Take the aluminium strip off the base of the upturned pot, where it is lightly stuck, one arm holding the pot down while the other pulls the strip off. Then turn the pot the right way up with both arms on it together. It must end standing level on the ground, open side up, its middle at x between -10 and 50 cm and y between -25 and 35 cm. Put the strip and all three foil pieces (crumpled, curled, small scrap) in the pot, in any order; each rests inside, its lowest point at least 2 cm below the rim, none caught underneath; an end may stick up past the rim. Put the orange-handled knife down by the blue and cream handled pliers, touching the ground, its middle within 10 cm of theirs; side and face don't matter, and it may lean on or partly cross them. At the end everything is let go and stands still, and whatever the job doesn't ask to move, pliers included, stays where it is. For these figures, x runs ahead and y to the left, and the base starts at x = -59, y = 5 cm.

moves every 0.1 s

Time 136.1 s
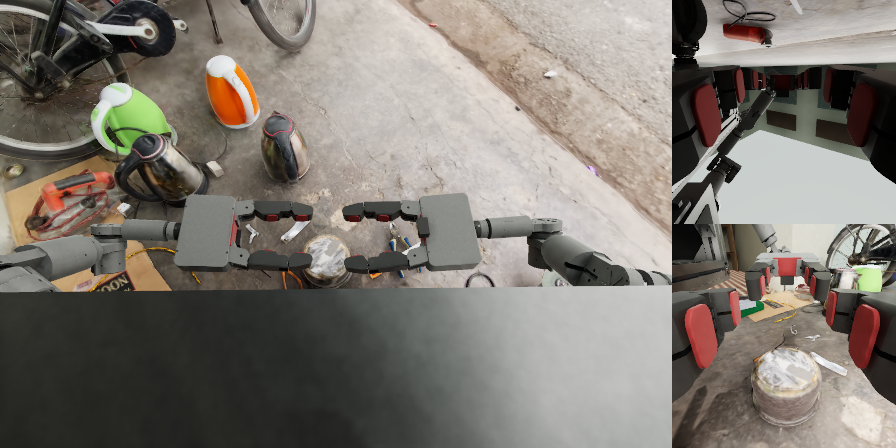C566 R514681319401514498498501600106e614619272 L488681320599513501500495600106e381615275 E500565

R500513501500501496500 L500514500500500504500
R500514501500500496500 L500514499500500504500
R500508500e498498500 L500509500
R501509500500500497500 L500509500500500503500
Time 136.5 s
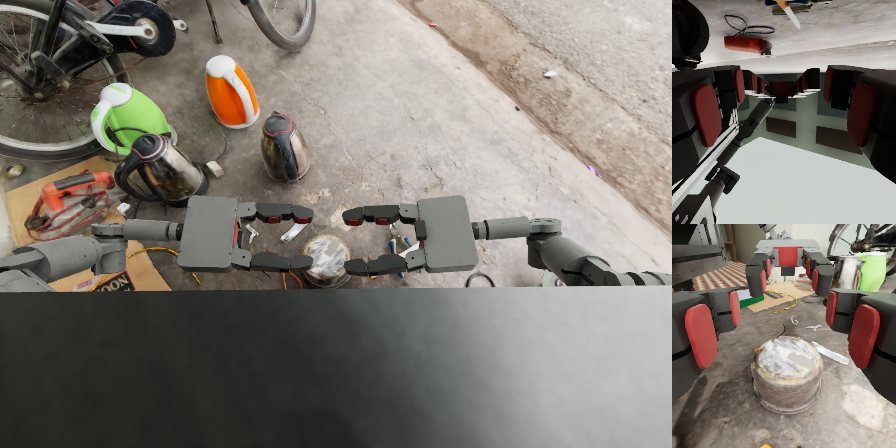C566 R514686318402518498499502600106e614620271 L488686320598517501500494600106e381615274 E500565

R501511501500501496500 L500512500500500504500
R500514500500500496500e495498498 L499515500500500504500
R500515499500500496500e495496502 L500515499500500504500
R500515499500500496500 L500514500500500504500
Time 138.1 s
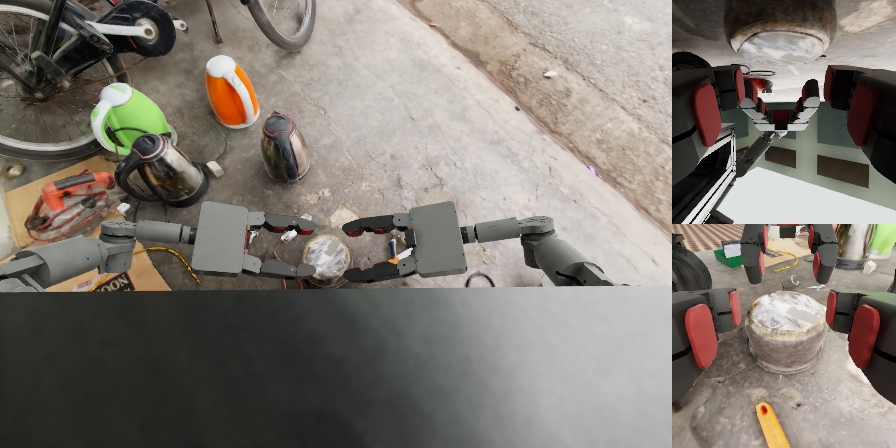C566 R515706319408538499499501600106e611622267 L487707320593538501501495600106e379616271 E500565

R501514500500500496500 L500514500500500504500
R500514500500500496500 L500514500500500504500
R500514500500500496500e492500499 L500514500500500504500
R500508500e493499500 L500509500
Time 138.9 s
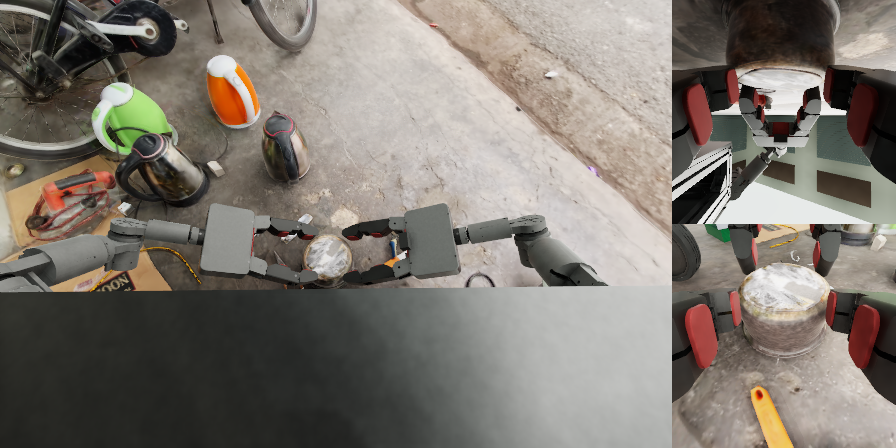C566 R516717319412548499499500600106e607622266 L489715321589545501501497600106e381616272 E500565

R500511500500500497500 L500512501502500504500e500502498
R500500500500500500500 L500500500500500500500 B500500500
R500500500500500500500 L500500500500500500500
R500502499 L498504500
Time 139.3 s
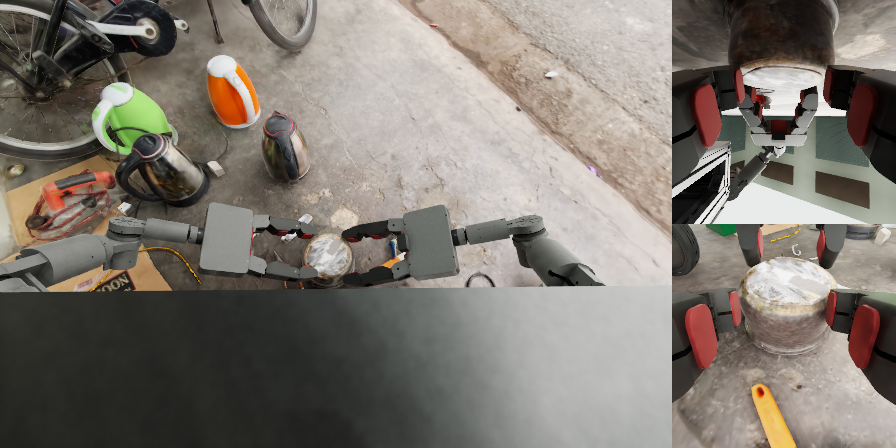C566 R516718319413549499499501600106e607622266 L488715321589546501500498600106e380616272 E500565

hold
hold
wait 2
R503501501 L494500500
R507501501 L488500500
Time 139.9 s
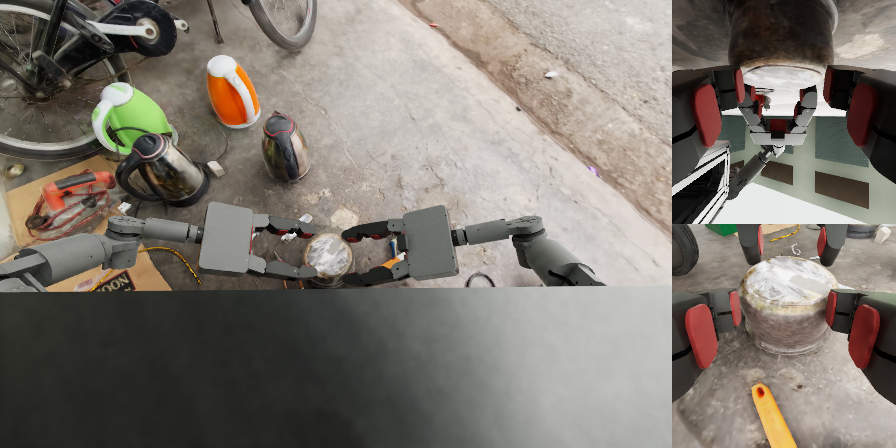C566 R516719319413549499499501600106e607622266 L487714321589546501500498600106e379616272 E500565

R509501502 L486500499
R509501502 L485500499
R509501502500500499500 L485499500
R509502502 L486499500
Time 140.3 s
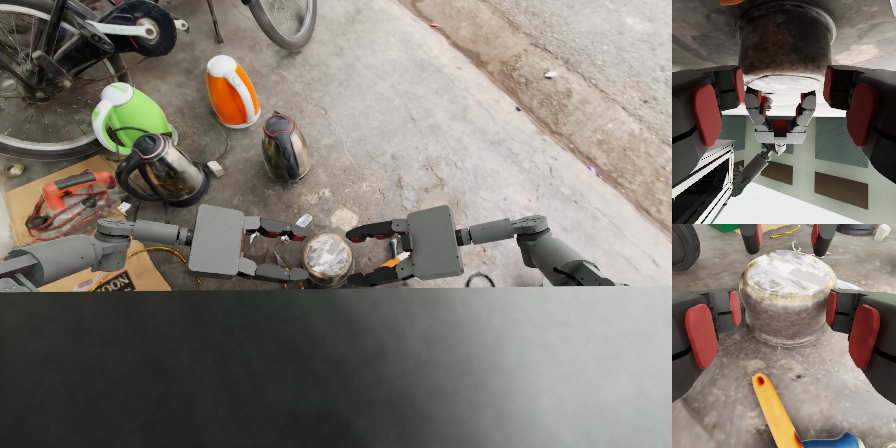C566 R519719319413549499499501600106e609622268 L481715320589546501500499600106e377615271 E500565

R507501501 L489500499
R505502501500500499500 L491504500500500501500
R504505501500500498500 L491509500501501503500
R504505501 L491511500501501504500
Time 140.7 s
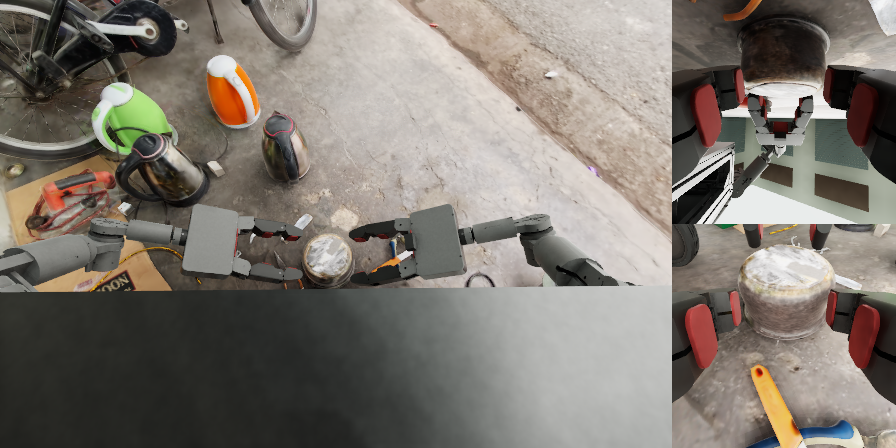C566 R521720320414550499499501600106e610621268 L477717321588548501500498600106e376615272 E500565

R504505501500500498500 L490511500501501504500
R504505502e498501497 L491511499501501503500
R502503500 L495506500
R499504500500500498500e495502496 L501507500500500502500
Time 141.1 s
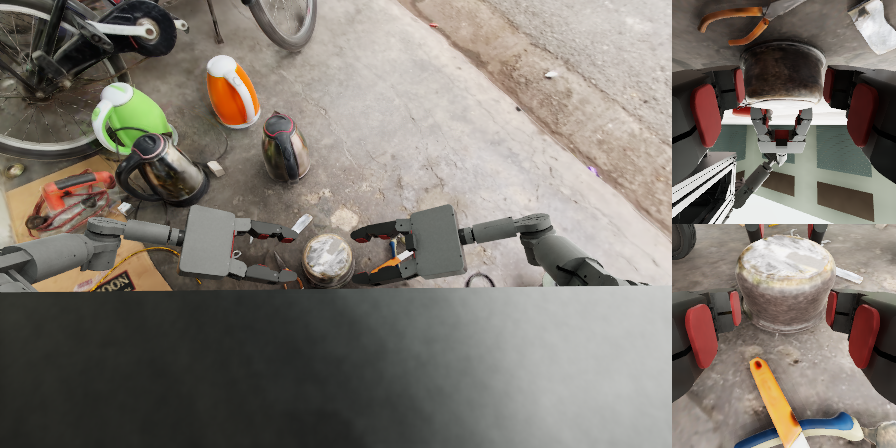C566 R523723320415553499499501600106e610621269 L473721321586552501501497600106e376614273 E500565

R497506500500500497500 L505510500500500503500
R497507499 L506510500500501503500
R496506499499500498500 L506509500501501503500
R497505501 L505509498e502502498
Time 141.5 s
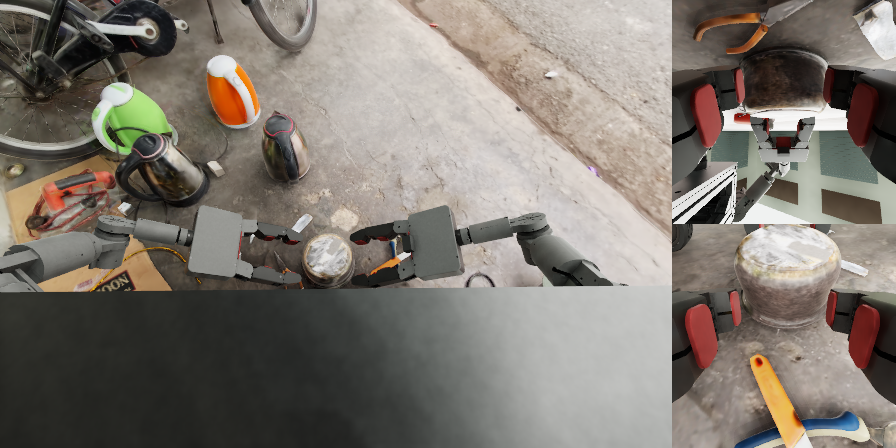C566 R522725320417556499499502600106e609622267 L476725321584555500502496600106e378615273 E500565

R497504501500500498500 L504508499500500502500
R498504500e494503494 L504507501500500502500
R498504500500500499500 L504506500500500502500
R497502500e495502496 L505503500
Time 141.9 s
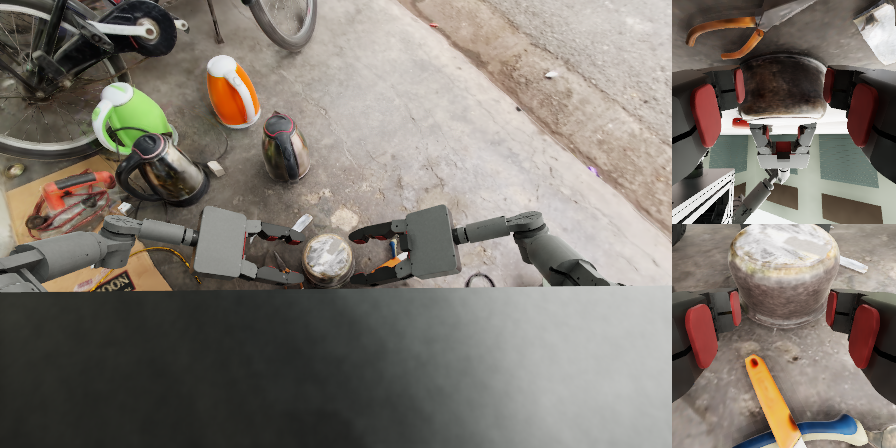C566 R521727320418557499500501600106e607622268 L477727321582557501502496600106e379615273 E500565

R495500500e494502495 L506500500
R494500500e494502495 L505500500
R495500500 L505500500
R496500500e495502495 L505500500
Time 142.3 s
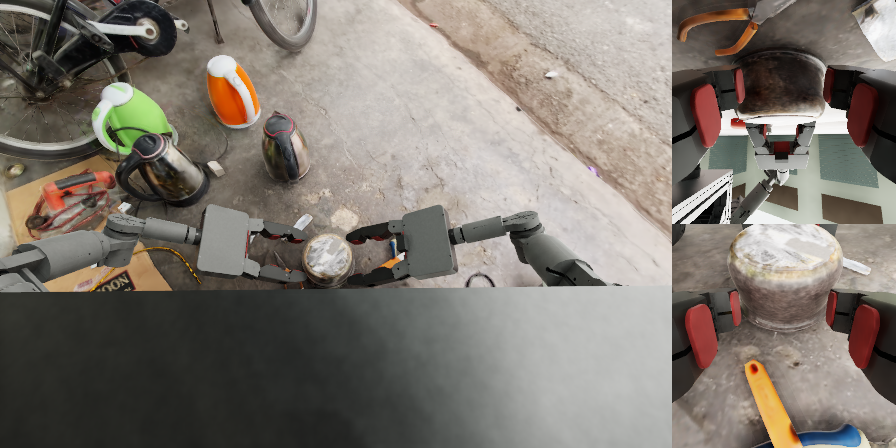C566 R519727320418557499499501600106e606622267 L479727322582557501502496600106e379615273 E500565

R495500500e495502495 L504500500
R496500500 L503500499
R498500500e496501496 L502500499
R498500500 L503500500
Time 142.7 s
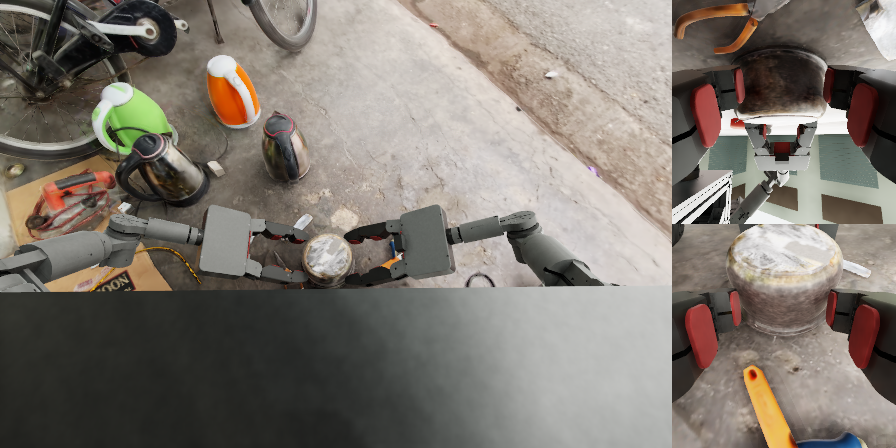C566 R518727320418557499499501600106e605622267 L480727322582557501502496600106e380615273 E500565

R497499500e495501496 L503500500
R496499500e495502496 L504499500
R496500499 L503500500
R496500500 L503500500
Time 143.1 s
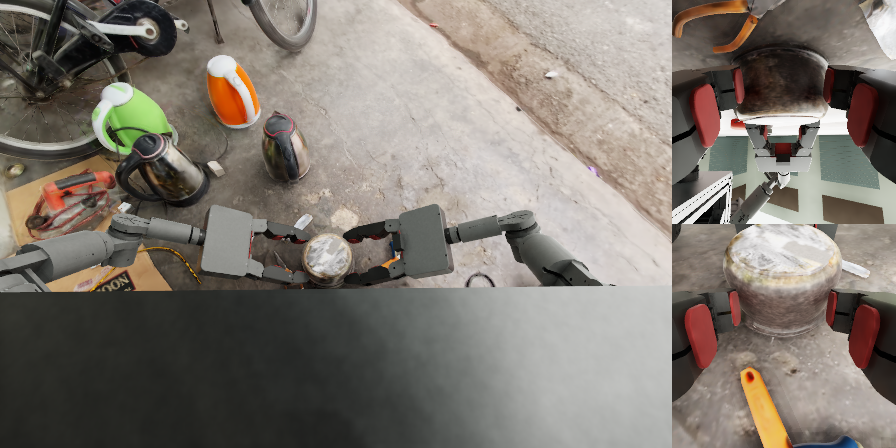C566 R517727321418558499500501600106e605622267 L481728322582558501502496600106e380615273 E500565

R496500500 L504500500
R496499500 L505500499
R496499500 L505499500
R497500500 L503499500
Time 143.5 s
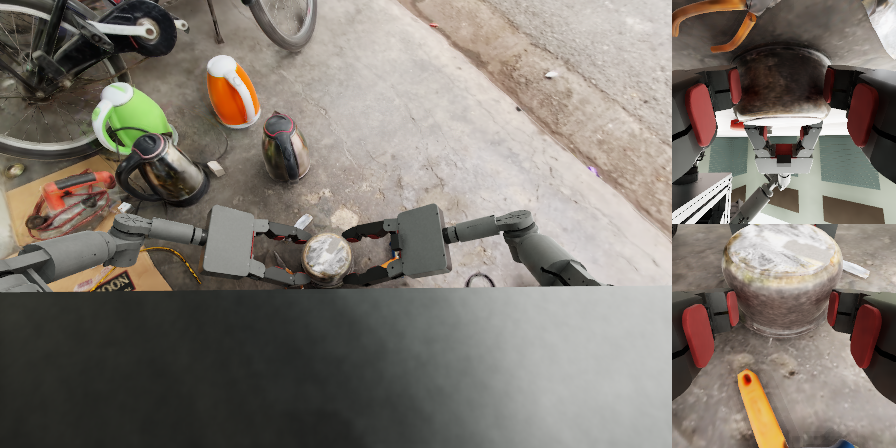C566 R516727322419558500500500600106e604622267 L482728322581558501502495600106e380616273 E500565

L502499500
Re497501496
Re497502495
Re497502495
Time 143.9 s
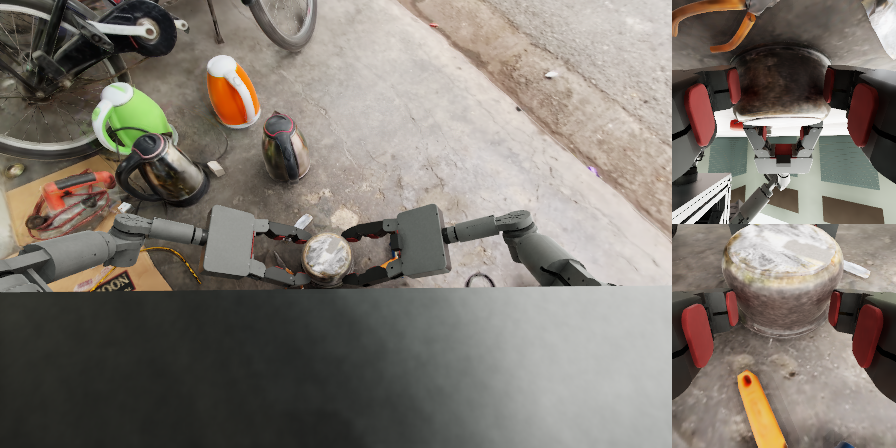C566 R516728322419558500500500600106e604622267 L482728322581558501502495600106e380616273 E500565

R499498500e497502495
Re497502495
hold
hold
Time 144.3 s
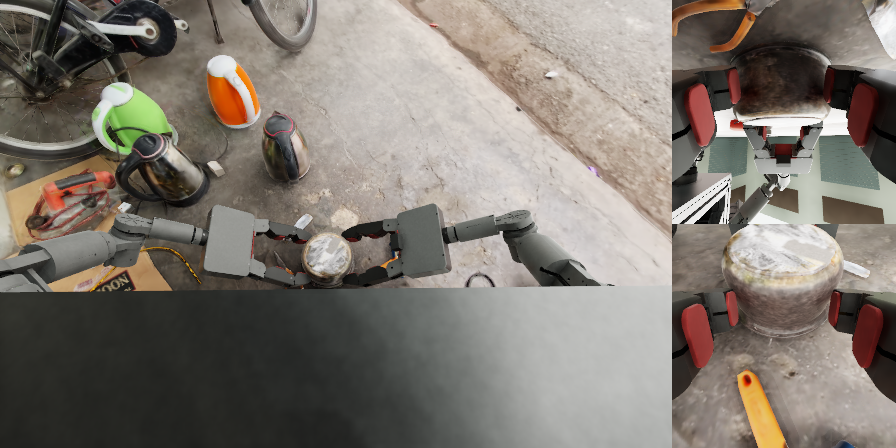C566 R516727322419558500500500600106e604622267 L482728322581558501502495600106e380616273 E500565

hold
R498499499 L502499498
R497499499 L503499496
R497495500500500501500 L503494497500500498500
R498490500500500503500 L502490498500501497500
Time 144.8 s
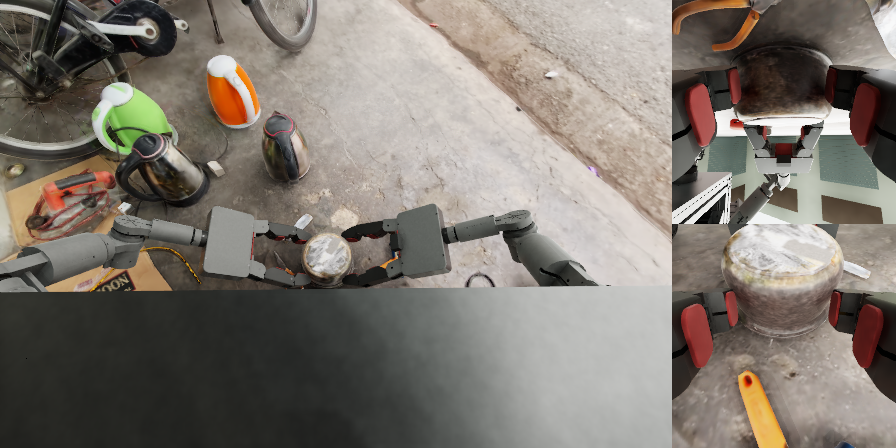C566 R516727321418558499500500600106e604622267 L482727321582557501502496600106e379616272 E500565

R498484498500500505500 L503484499500500495500
R498479499500501506500 L503479500500500494500
R499486500500500504500 L503486499500500496500
R499494501 L502494500
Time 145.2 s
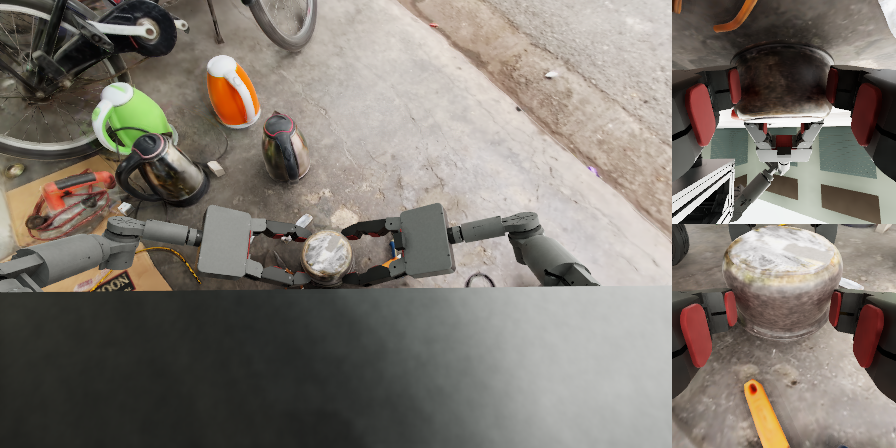C566 R515721321415553500500501600106e605622266 L483722321585553501502495600106e378616271 E500565

L502498499
L502498500
L502498500
L502498500
L502498500
L501499500
R499486499500500504500 L502485499500500496500
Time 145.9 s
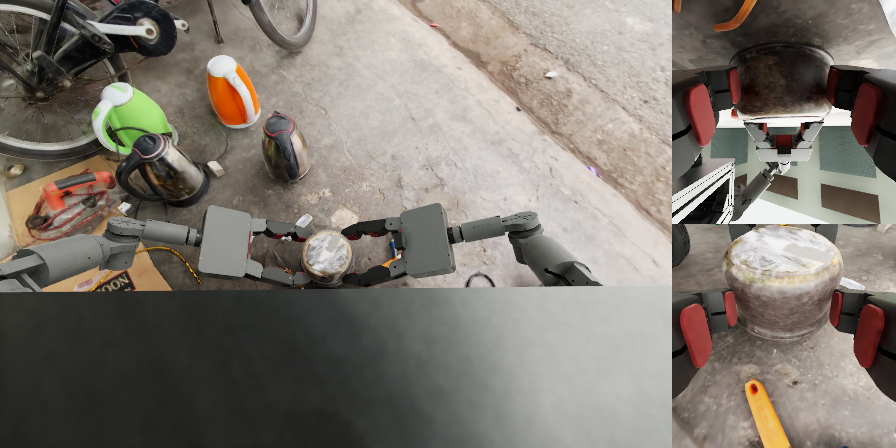C566 R515721320415552499500501600106e606622267 L483721320585552501502495600106e378616271 E500565

R499473499500500508500 L504472499500500492500
R499463500500500510500 L504463499500501489500
R499459499500500512500 L504459500500500488500
R499455499500500513500 L504455498500500487500
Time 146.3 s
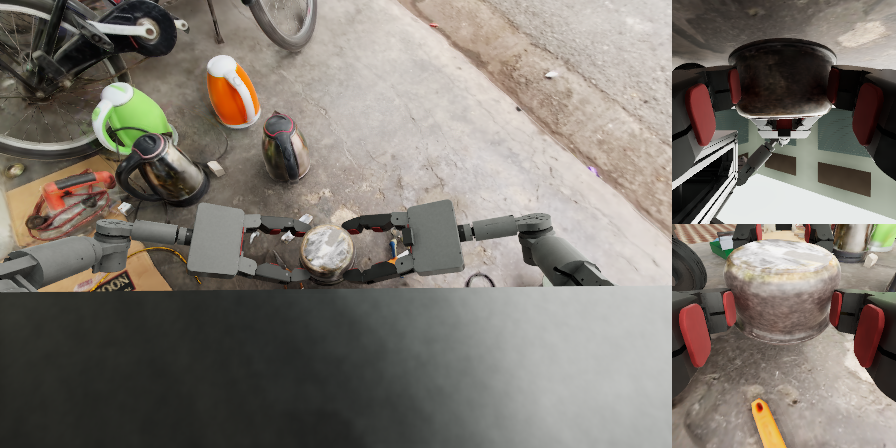C566 R515706320408539499500501600106e609622267 L484707320592539501501496600106e377616271 E500565

R499453500500500513500 L504452499500500487500
R498471500500500508500 L503471500499500492500
R499491501 L502491500
L502498500
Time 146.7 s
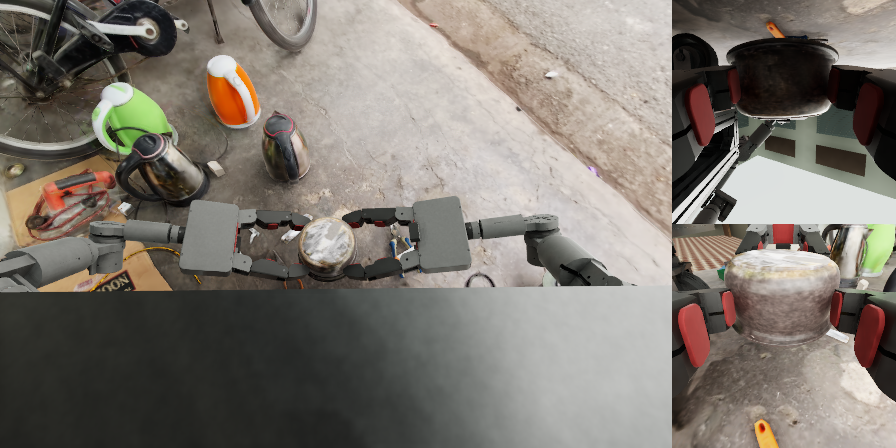C566 R515697320405530499500502600106e611621268 L485698320595530501500496600106e377616271 E500565

L502498499
L501498499
L501498499
L502498499
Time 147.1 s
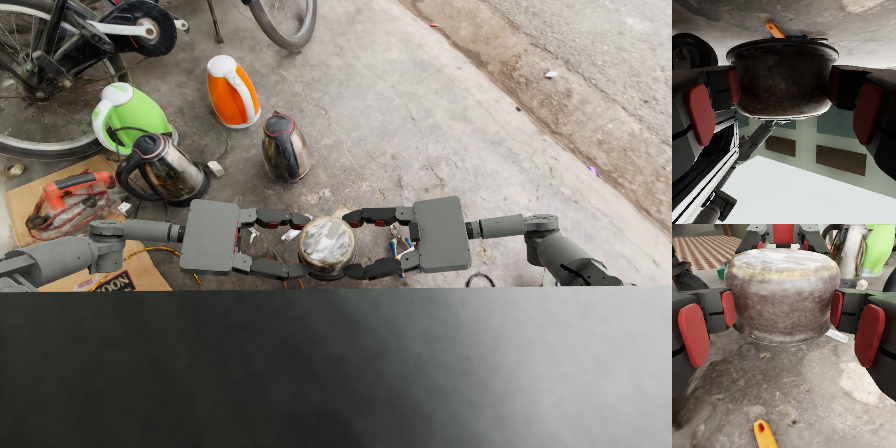C566 R515697320405530499500501600106e611621268 L485698320595530501500496600106e377615271 E500565

L501498500
L501498500
R499480499500500506500 L503479499500500494500
R499460499500500511500 L504460499500500489500
R499451500500500514500 L505451500500500486500
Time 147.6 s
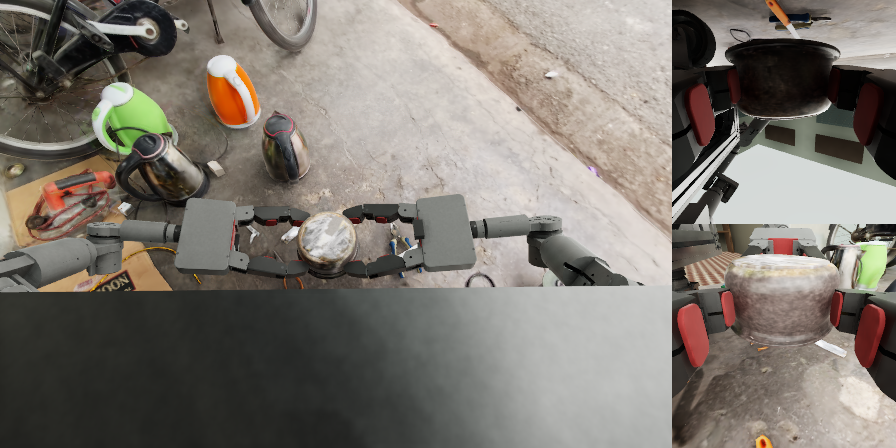C566 R514686320402520499500502600106e612620269 L485688319598520501500496600106e378615271 E500565

R499451500500500514500 L505451499500500486500
R499452500500500513500 L505450499500500486500
R498452500500500513500 L505451499500501486500
R499472499501500508500 L503471500500501492500e510498508
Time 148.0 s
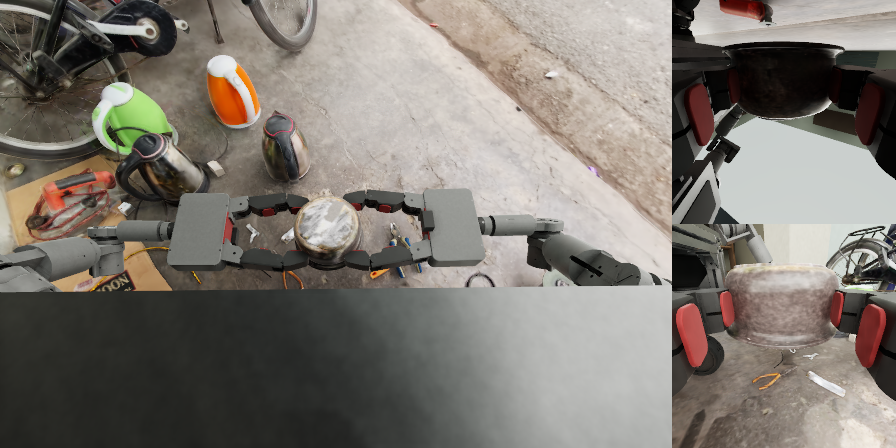C566 R514668320400502500500502600106e615618272 L487669319600502501499497600106e382615275 E500565

R500492500 L502489500e501500500
Le498502495
hold
hold
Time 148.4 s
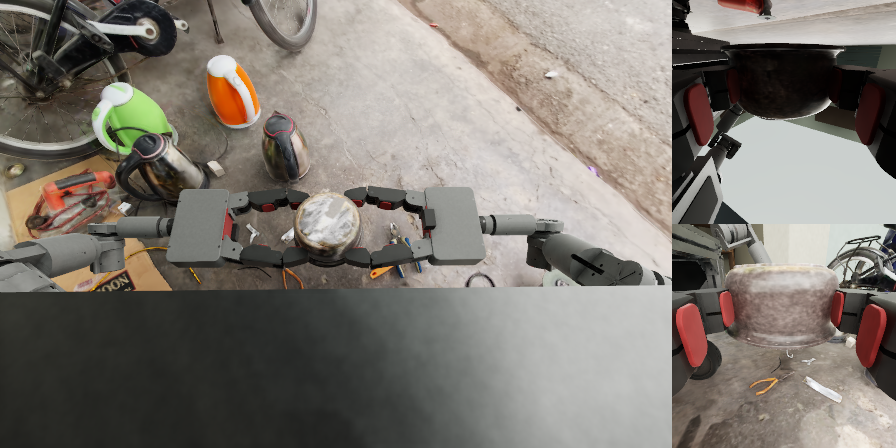C566 R514666321400501500500500600106e615618273 L487667320600501500500496600106e382614276 E500565

hold
R499500499479500500500 L501499500481500500500
R499499500459500501500 L501499499461500500500
R499500500453500501500e512489513 L501499499454500500500
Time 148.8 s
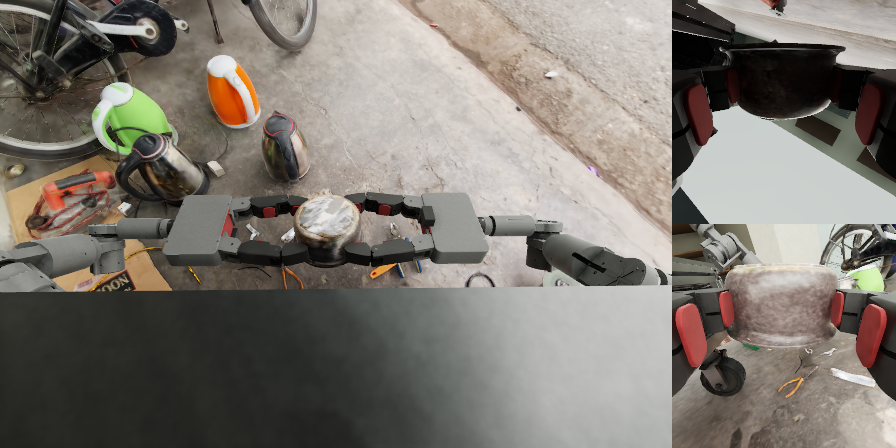C565 R511665326400500500500538593106e614615280 L485666325600501501499533594106e379613282 E500565

R500500501453500500500 L501498499453500500500e495502494
R500500501454500500500 L501498499453500500500e492503492
R500500501454500500500 L501499499454500500500e494504491
R500500500453500500500 L501499499454500500500e496504492
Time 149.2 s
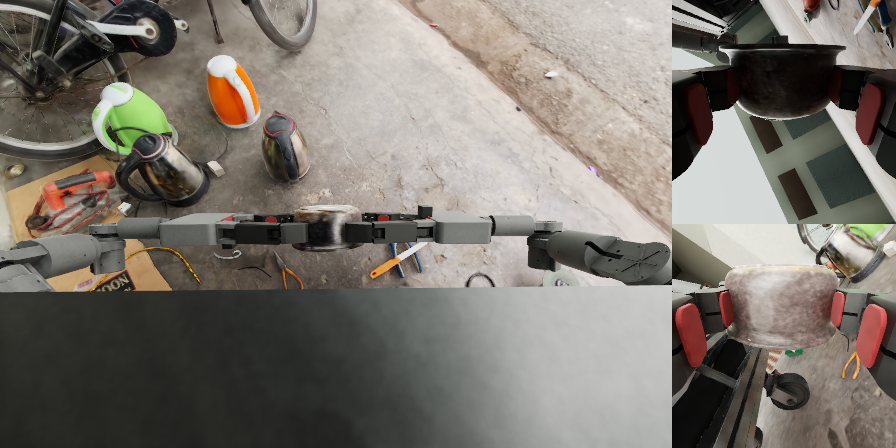C565 R511665327400501500501588547106e619611284 L485665326600500501499586552106e378612281 E500565

R500500500453500501500 L500498499453500501500e494504490
R500500501453500501500 L500499499454500501500e493503491
R499500500453500501500 L501500498454500500500
R500501500453500500500 L501499499453500500500
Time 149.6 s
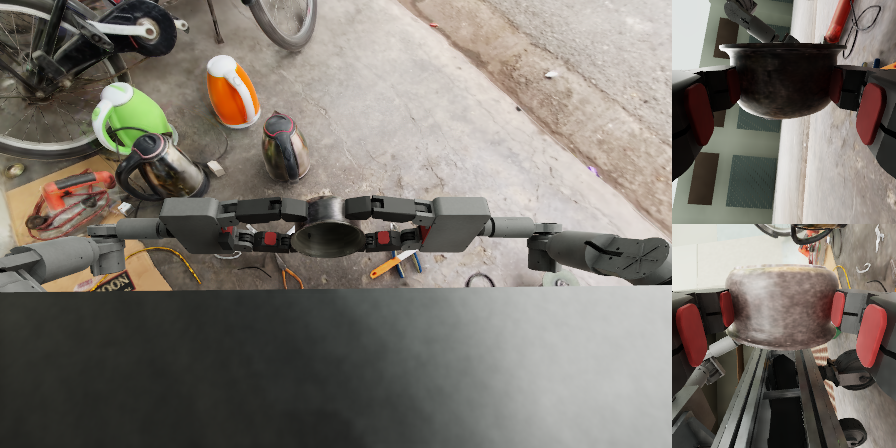C565 R511666326400501501501598479106e619610286 L485665325600501501499599484106e376613279 E500565

R500501500453499500500 L500498500454500500500
R500500500454500501500e499500500 L500498500454500500500
R499499499454500501500 L500499500454500500500
R500500499453500500500 L501499500453500500500
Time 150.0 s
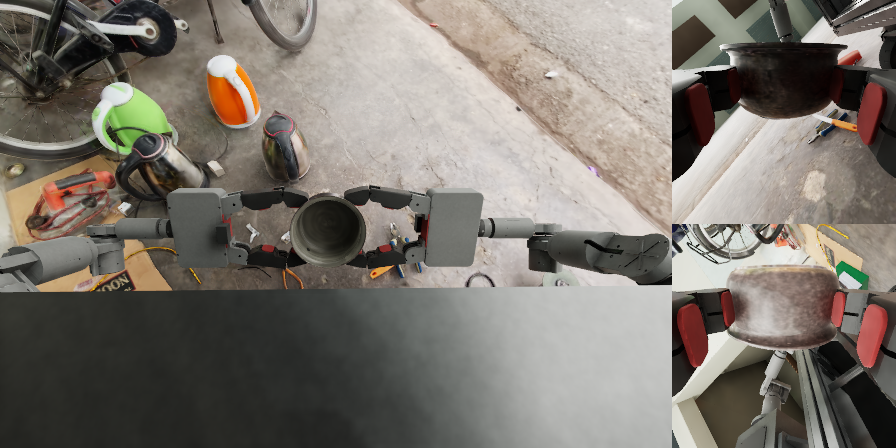C565 R511666326400501500500568427106e619610287 L485665326600501501500572431106e375613279 E500565

R500500500453500500500 L501498500453500500500
R500499500453500500500e502498501 L500498501454500500500
R499499499453500501500e502499500 L501499501454500500500
R500499500473500501500e498500500 L501499500474500500500
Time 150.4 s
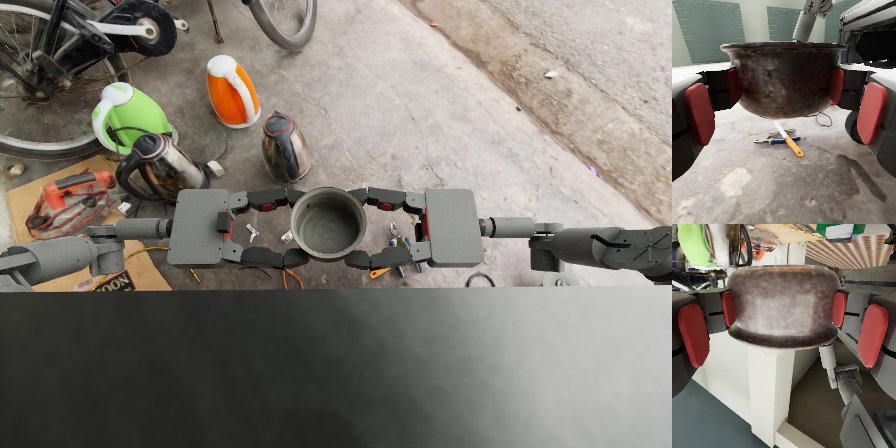C565 R511667326400501500500502400106e621607289 L485665326600501501501507400106e374613278 E500565

R499499501494500500500 L500499499493500500500
hold
Le504500503
Le504500503
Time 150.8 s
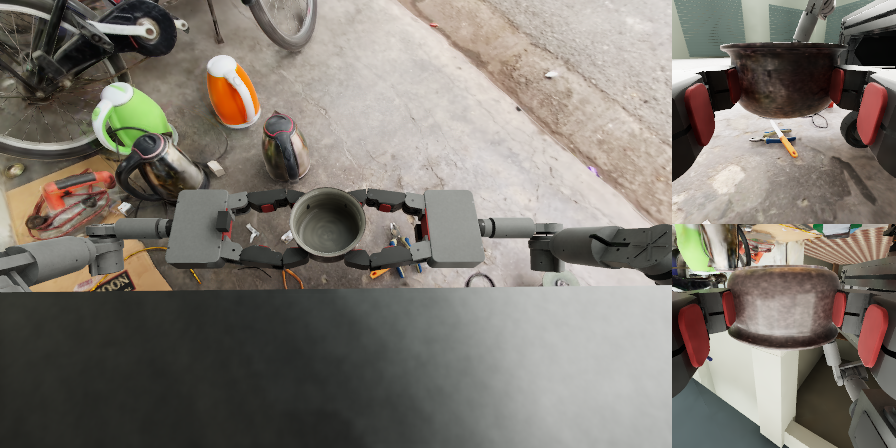C565 R511666326400501500500499400106e621607289 L485665326600501501501505400106e373613278 E500565

Le504500503
R500505500500500499500 L501505500500500501500e504499503
R501511500500500497500 L501511500500500503500e503499503
R500514499500500496500 L501513500500501504500
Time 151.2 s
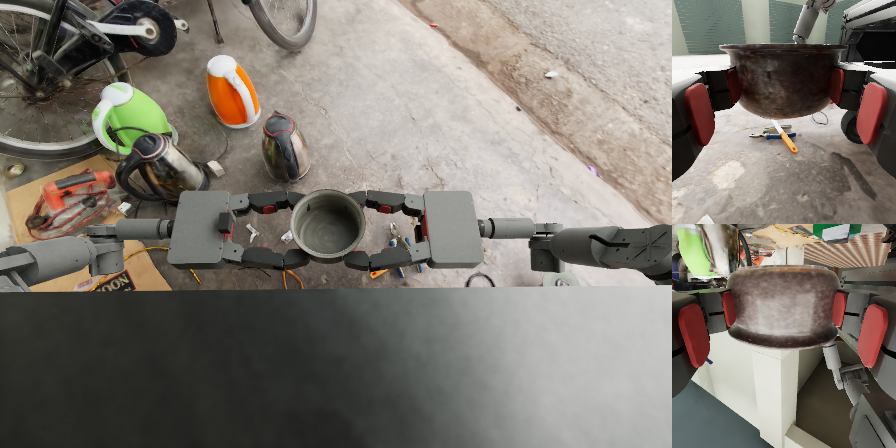C565 R511669325400504500500499400106e621607289 L485668325600504501501504400106e373613278 E500565

R501514499500500496500 L501514499500501504500e502500502
R501514500500500497500 L501514498500500503500
R501514500500500497500 L501513498501500503500
R499510499500500497500e503497502 L500510499
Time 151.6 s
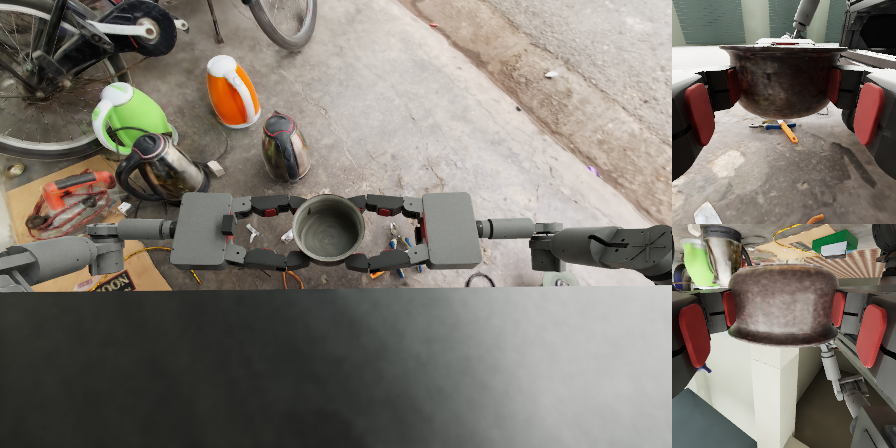C565 R511675326400509500500500400106e620607289 L485674326600509501501504400106e373613278 E500565

R500510500500500497500e505495504 L500510500500500503500
R501512500500500497500 L501512500500500504500e496500498
R500513500500500496500 L501514499500500504500
R500514500500500496500 L501514499500500504500
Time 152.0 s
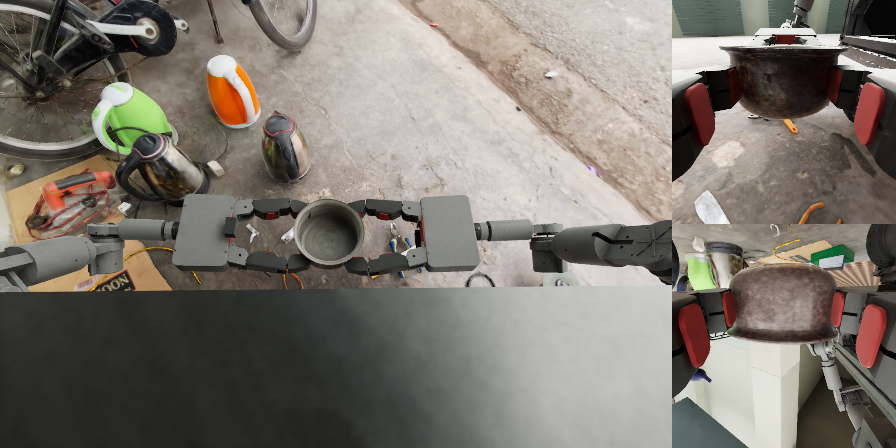C565 R512681326401515500499499400106e622606290 L485679326599514501500505400106e373613278 E500565

R501514500500500496500 L500514499500500504500
R500513499500500496500 L500514499500500503500
R500509499 L501510500500500502500
R500509501500500498500e499502497 L501510500500500503500
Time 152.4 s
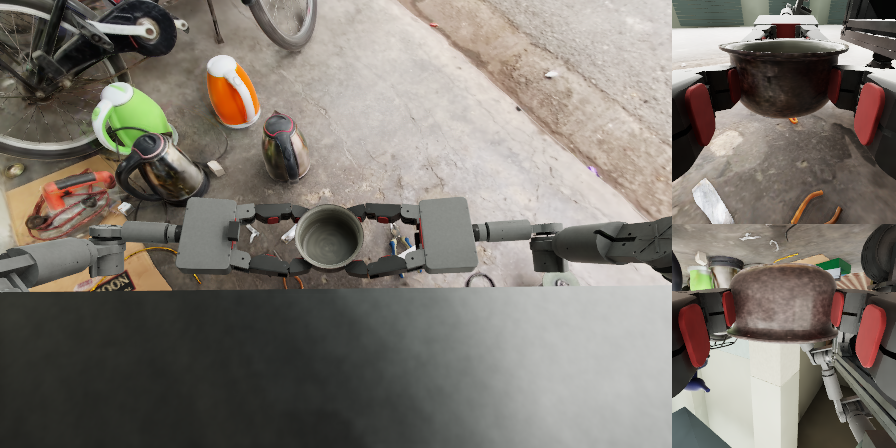C565 R512686325402520500500499400106e622605291 L485685326598519502501505400106e373613278 E500565

R500512500500500497500 L501512499500501504500
R500514500500500496500 L501513499500501504500
R500513500499500496500 L501514499500500503500
R500513500500500496500 L501514499500500503500
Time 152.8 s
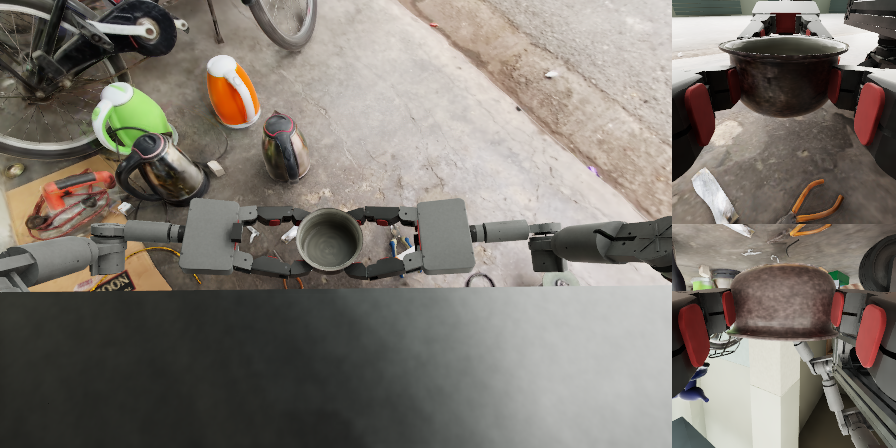C565 R513692325403525500500499400106e622604291 L484691325597524501500504400106e373613278 E500565

R500513499500500497500 L501513499500500504500
R500509500500500498500 L501509500
R499509500500500497500 L501510499500500503500
R499512499500500496500 L501512499500500503500
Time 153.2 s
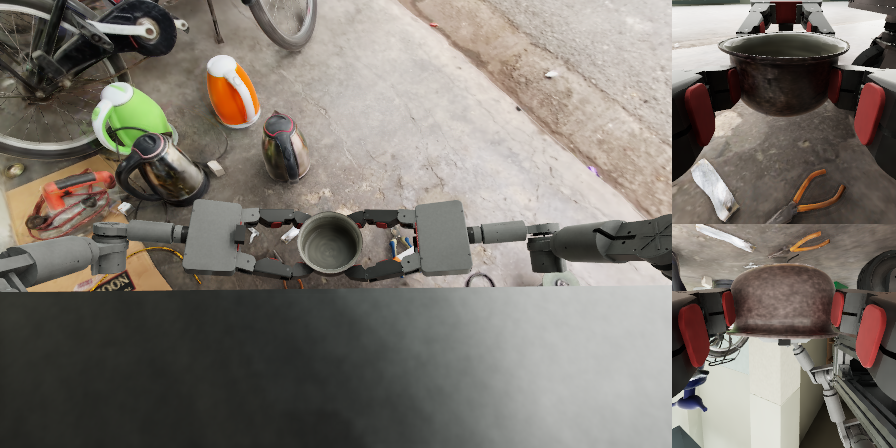C565 R513697325405530501499499400106e622604292 L484695326596529501500505400106e372613278 E500565

R500513500500500497500e499501499 L501513500500500503500
R500513500500500497500e497503497 L502513500500500504500
R500513500500500496500 L501513499500500504500
R500513500500500496500 L501514498500501504500
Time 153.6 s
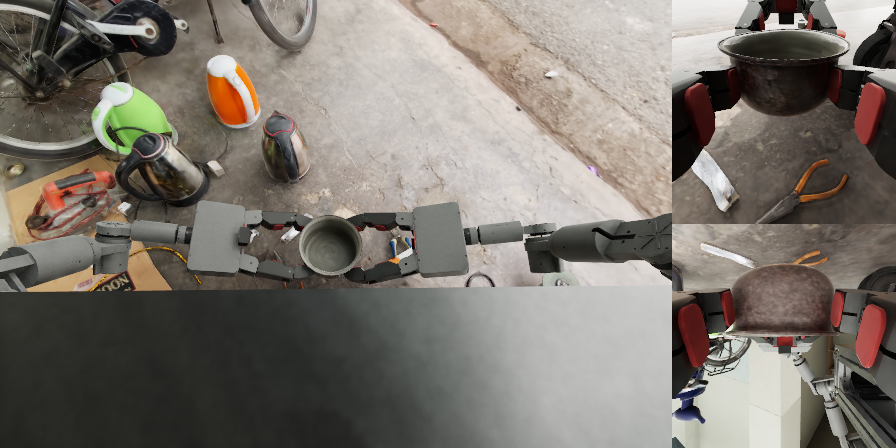C565 R513703325406535501499499400106e622604292 L484701326594535501500505400106e372613277 E500565

R499509499 L501510499
R499509500500500498500 L501509500500500502500
R499511500500500497500 L502511499500500503500e502503496
R500513500500500496500 L502513499500500504500
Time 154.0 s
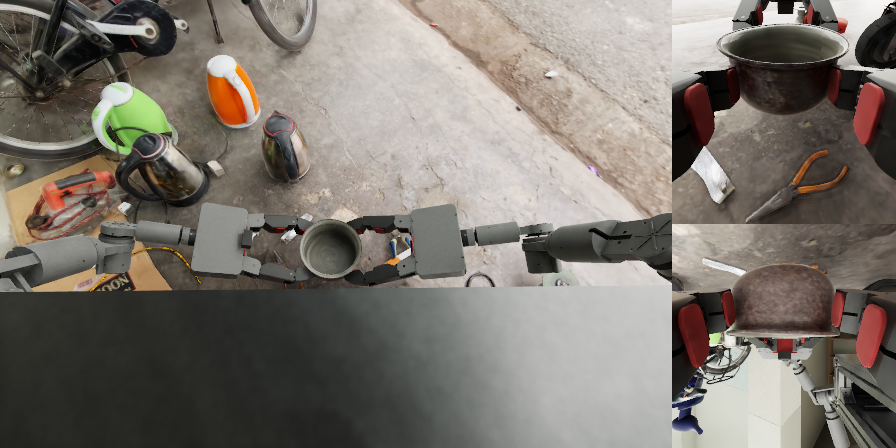C565 R514708325408539501499500400106e620604292 L484706326592539501499504400106e374613278 E500565

R500513500500500496500 L502513499500500504500
R499513499500500497500 L501513500500500503500
R499512499500499497500 L501513499500500503500
R499508499500499497500 L502509499
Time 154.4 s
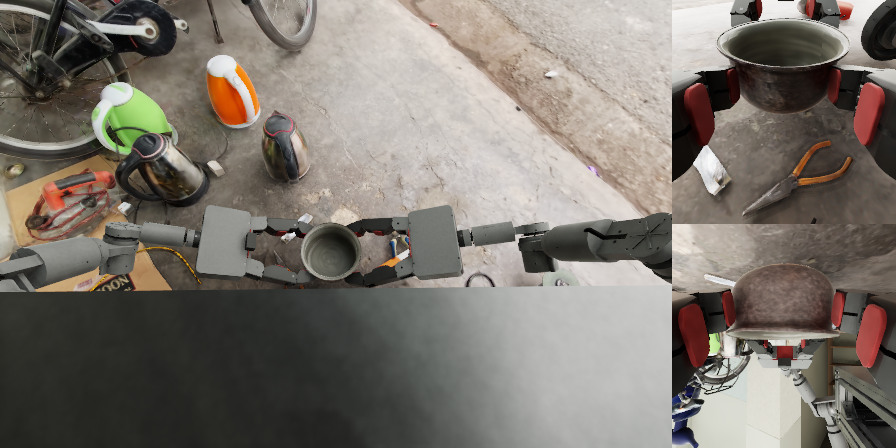C565 R514714325410544500499499400106e619604293 L484712325590544501500504400106e375614277 E500565

R499508499500500498500 L502508499500500502500
R499509500500500498500 L502508500500500503500
R499508500500500498500 L501509500500501503500
R499507500500500498500 L501508499500501502500
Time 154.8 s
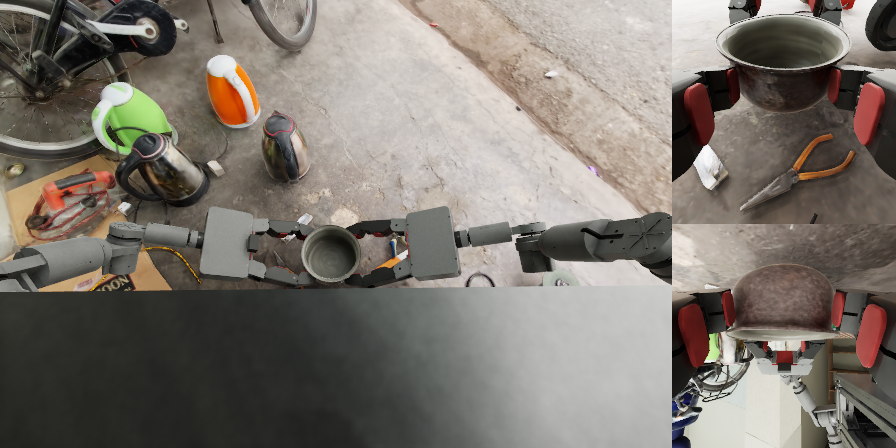C565 R514718325412547500499499400106e618604293 L484717325588547501499503400106e375614278 E500565

R499506499500500498500 L502506499500500502500e503503497
R499506500 L502506499e501503496
R499505501500500498500 L502505499501501501500
R498504499e501499500 L502504500500500501500
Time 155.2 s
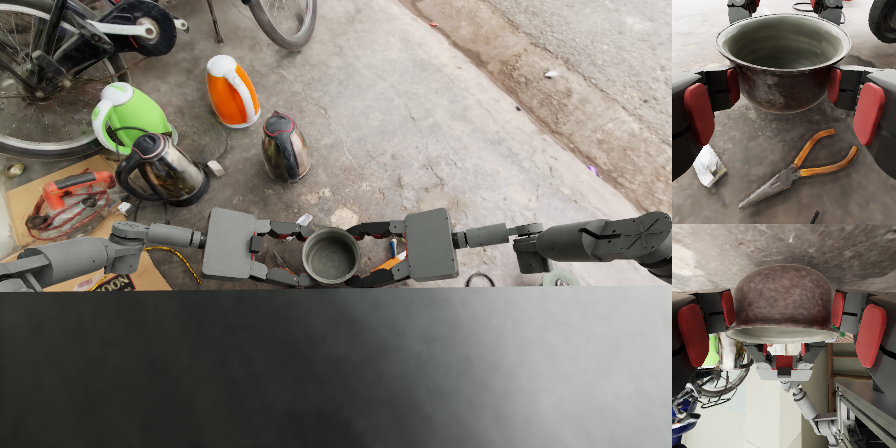C565 R514721325413550500499500400106e617604293 L484719325587549501499504400106e377614278 E500565

R499503499e501502498 L502503499
R499503500500500499500 L502503499500500501500
R499503500 L501503499
R499503499 L501503500500500501500
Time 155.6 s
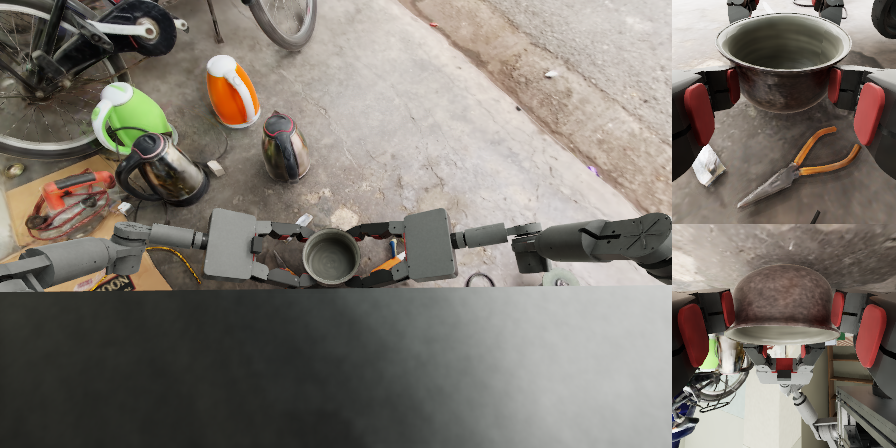C565 R515722325414551500499500400106e617605293 L484721325586551501499504400106e377615278 E500565

R498502499500500499500 L502502500
R499502500 L502502499500501501500
R499502500 L502502499
R499502500 L502502499
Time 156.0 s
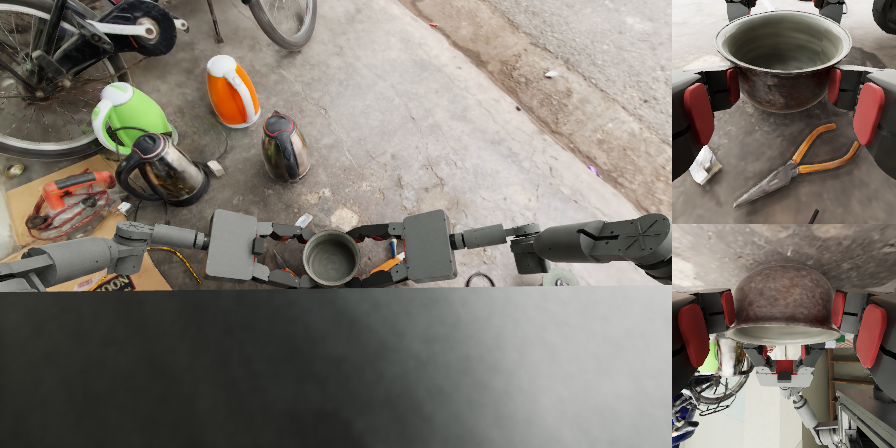C565 R515724325415552500499499400106e617605292 L484723325585552501499503400106e378615278 E500565

R498502500500500499500 L502502499500500501500e500502496
R498502499 L502502500e499502495
R500503501 L501503499
R500503500500500499500 L502502499500500500500
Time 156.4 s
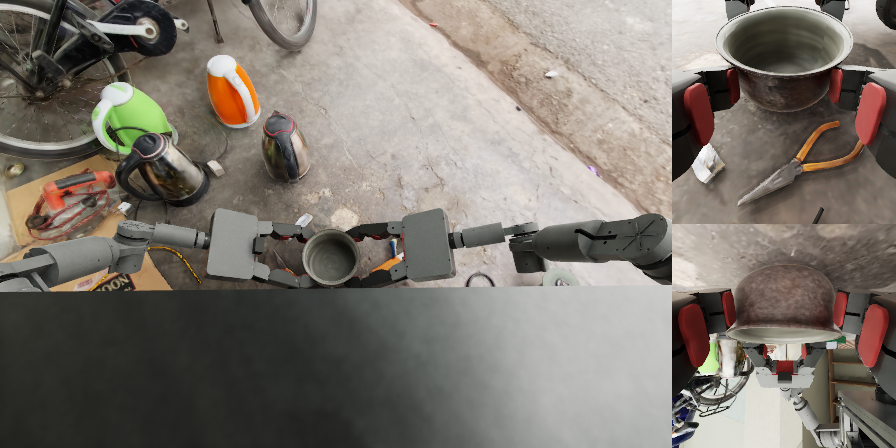C565 R514724326415553501499500400106e616605293 L484723326585553501498504400106e378615278 E500565

R499503499 L502502499
L502501500
hold
hold
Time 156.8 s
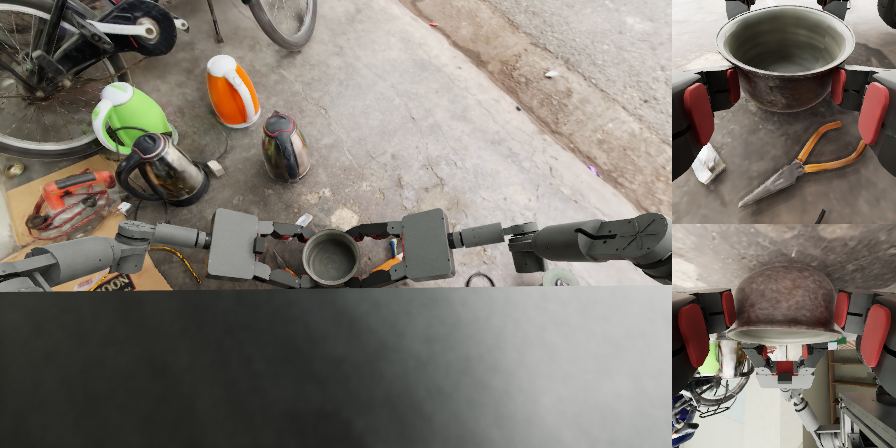C565 R514725326415553501499500400106e616605293 L485724326585553501499505400106e379615278 E500565

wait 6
R505500499 L495499499
R511500499 L489500500
R514500500 L487500500
R513499500 L487500500e491498498
